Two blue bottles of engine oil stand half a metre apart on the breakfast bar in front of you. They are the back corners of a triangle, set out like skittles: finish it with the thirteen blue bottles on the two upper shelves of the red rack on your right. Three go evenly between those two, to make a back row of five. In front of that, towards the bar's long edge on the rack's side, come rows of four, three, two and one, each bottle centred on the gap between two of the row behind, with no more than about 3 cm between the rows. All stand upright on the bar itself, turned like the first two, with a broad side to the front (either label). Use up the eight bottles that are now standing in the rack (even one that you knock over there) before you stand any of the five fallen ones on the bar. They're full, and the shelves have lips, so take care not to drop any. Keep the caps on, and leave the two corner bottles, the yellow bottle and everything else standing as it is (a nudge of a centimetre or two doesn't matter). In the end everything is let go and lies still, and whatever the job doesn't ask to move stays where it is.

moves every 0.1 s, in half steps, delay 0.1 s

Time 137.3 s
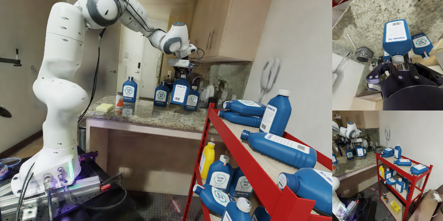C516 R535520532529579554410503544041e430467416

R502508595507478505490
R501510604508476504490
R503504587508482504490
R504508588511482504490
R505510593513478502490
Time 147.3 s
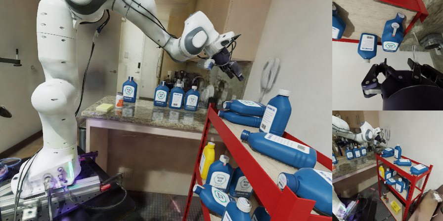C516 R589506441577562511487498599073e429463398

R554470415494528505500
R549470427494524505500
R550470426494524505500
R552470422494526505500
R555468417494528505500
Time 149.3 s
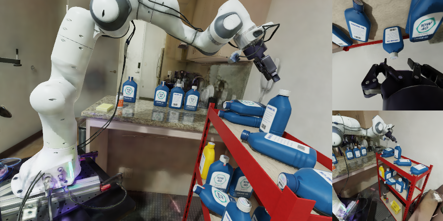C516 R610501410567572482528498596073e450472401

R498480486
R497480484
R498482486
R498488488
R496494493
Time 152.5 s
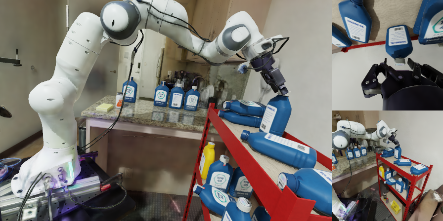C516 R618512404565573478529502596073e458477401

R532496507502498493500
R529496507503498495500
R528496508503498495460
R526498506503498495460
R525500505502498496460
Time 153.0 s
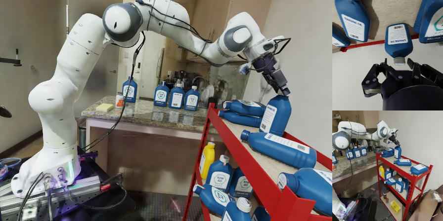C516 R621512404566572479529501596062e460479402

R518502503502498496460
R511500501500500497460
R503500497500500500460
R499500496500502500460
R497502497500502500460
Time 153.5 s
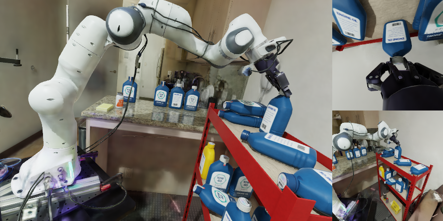C516 R623512405568571480528500596040e462480402

R497502497500502500460
R497502497
R497502497
R497502497
R497502497
R497486497
R496472498
R494444500
R493418501
R487384506
R483356514
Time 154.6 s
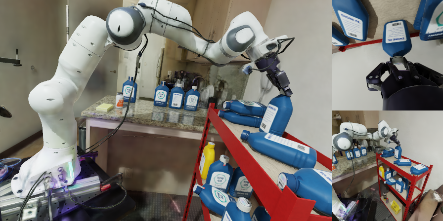C516 R622510404566572479530500595040e462480402

R487376516499496496490
R490406519499494496490
R494438518499494496490
R496456517500494497490
R497460515500494497490
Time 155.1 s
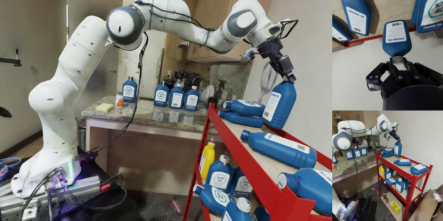C516 R621498404566572478531500595040e462480402

R496458514500494497490
R496460514
R496470511
R497484505
R498498501
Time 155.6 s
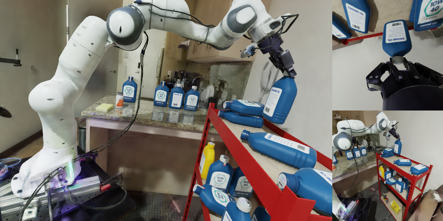C516 R621493406568571480529500596040e462480402

R499504498
R497506497
R500504497
R500504497
R471498496500496500490
R441494495500490500490
R437492493500490500490
R412486496500486500490
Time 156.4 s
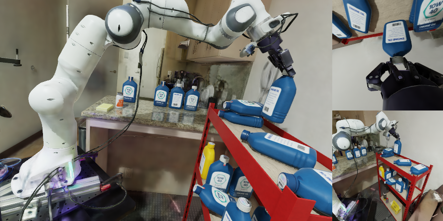C516 R619493405568571481527501596040e460479402

R397484498502484499490
R383484502502480499490
R398492503502484499490
R392496505503482500490
R390498509503480500490
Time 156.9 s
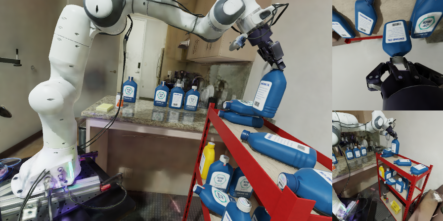C516 R606489405569571486519501598040e445469399

R385498513502478499490
R400498511502482499490
R396498517503480497490
R395498521503478497490
R389498526502474496490
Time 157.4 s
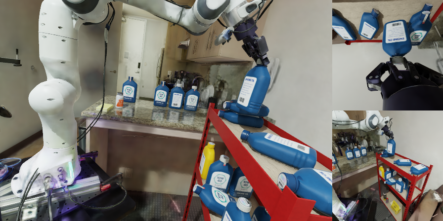C516 R591487406569572494507501600040e429463395

R404498523502480496490
R404500532502478496490
R404504542503476497490
R399506551503472497490
R417504544503476497490
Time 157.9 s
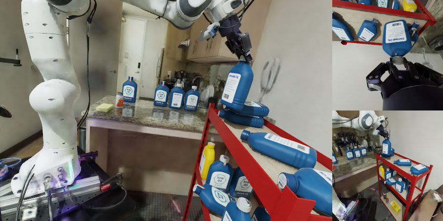C516 R575487411568573504493501600040e415461392

R421506549503476495490
R423510555502474496490
R421514564503470497490
R436512554505476496490
R441514560505476496490
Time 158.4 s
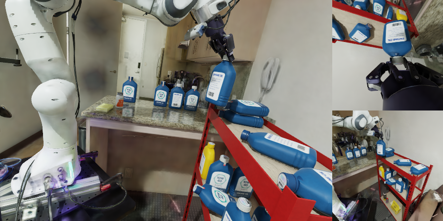C516 R561489423566574516475501597040e404461389

R447516568505474496490
R449518579503472497490
R459514566505478496490
R467516570505478496490
R473518573505478496490
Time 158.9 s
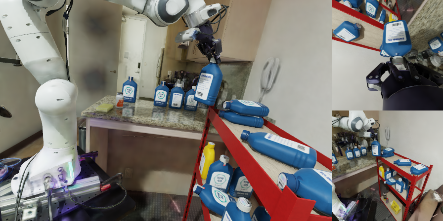C516 R553492436562575525461501592040e401461386

R475522582503474497490
R480518569503480497490
R488518573506480498490
R498522578506480498490
R503526587504478499490
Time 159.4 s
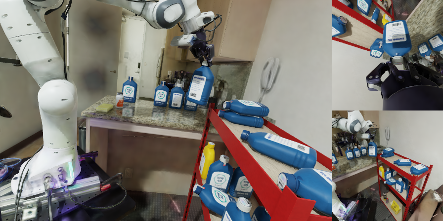C516 R549496448557575533449501586040e401461386

R507522573503484497490
R511522578503484497490
R516520581503484497490
R518520592503480497490
R521512577503484497490
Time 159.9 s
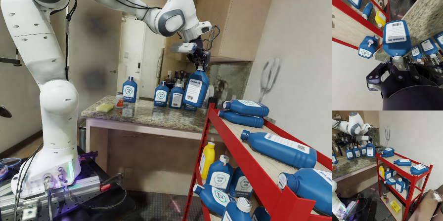C516 R548503464551576540437501578040e407461388

R524512582503484497490
R526512583503484497490
R525516591503482497490
R525512579503486497490
R523514583503486497490
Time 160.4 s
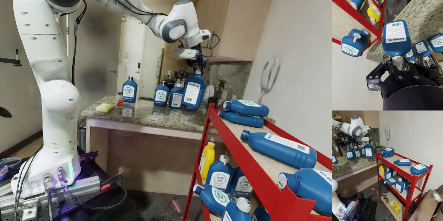C516 R548508477545577545429501570040e414461393

R524514587503484497490
R523516593504482499490
R523510580504486499490
R523512583503484497490
R523514586503484497490
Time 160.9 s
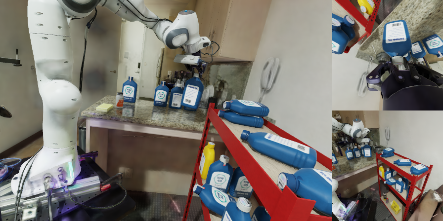C516 R549513491540577550421500562040e421462400

R520516595503480497490
R519512581504484499490
R517514585503484500490
R514516588503482500490
R513518596503480500490
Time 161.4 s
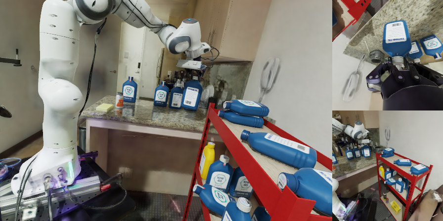C516 R551518505534576555415501552040e428464407

R512512582503484500490
R511514587503482500490
R511514590503480500490
R509516597504478502490
R510512583504482502490
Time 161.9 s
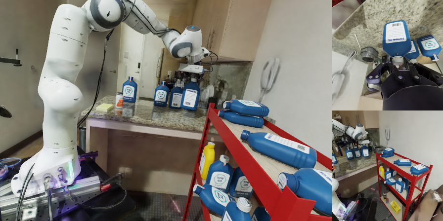C516 R551522520527576559409501540040e435468415

R508512587506480500490
R507512591507478499490
R505512598507476499490
R506508579507482502490
R506510581508482501490
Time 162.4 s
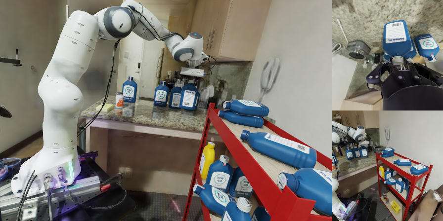C516 R550526535519575564404501527040e442474423

R504510583511480501490
R503508578511482501490
R503516578510488502490
R507522573505494503490
R507522564505496503490
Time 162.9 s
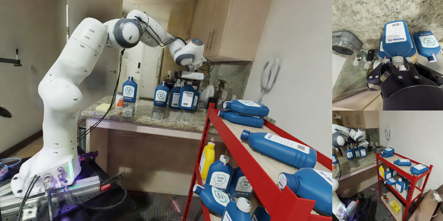C516 R549531550512572569401501515040e449481430

R507526549
R507528536
R505524525
R506520519
R506510516
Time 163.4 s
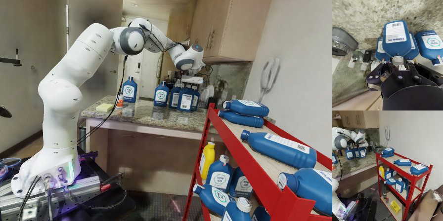C516 R549537555509572569401500513040e452486434

R506506513
R506506513504504499490
R505508512504504499490
R505512512503506500490
R503510510504506502490
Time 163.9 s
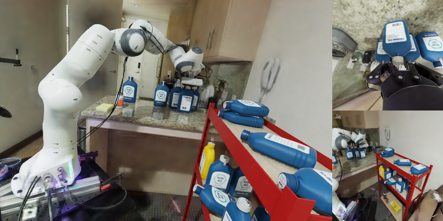C516 R549539555509572569401501513040e453487434

R502508509504504502490
R502508509
R501508507
R502508506
R502508506
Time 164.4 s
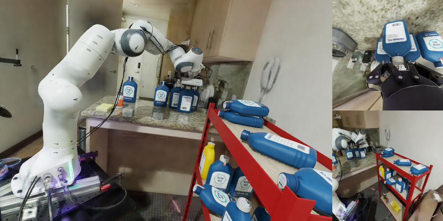C516 R550540556509572569401500513040e453487435

R502508506
R501508504
R498508501
R500508500
R499508498
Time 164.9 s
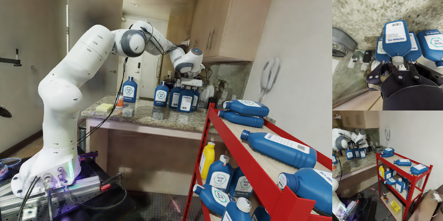C516 R550540557510570570401500514040e453487435

R499508498
R499506498498502501533
R499504498498502501533
R499502498498502501533
R499500498498502501526
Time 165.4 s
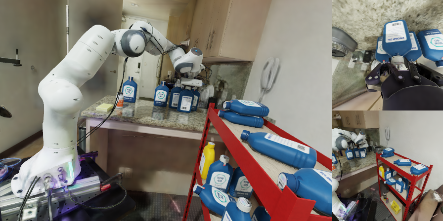C516 R550539557510570570401500514051e453487435

R495482478497500500517
R492462460497500500509
R488442424497508500500
R485430389497514503500
R480456368494526505500
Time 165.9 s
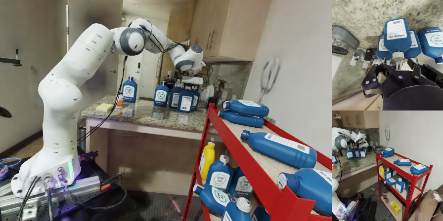C516 R551534554513569571401501516073e451485433

R476484360494534505500
R469510374492534506500
R466528377491536505500
R466534377491540505500
R468532385490536503500
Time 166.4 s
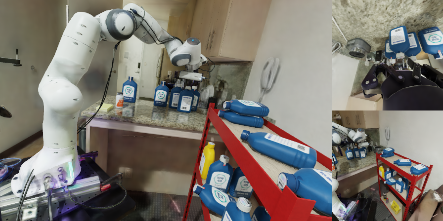C516 R552528537526569568407500536073e442474423

R467528381491536505500
R468526378493538504500
R470524387493536504500
R468524385493536504500
R469524382493538504500
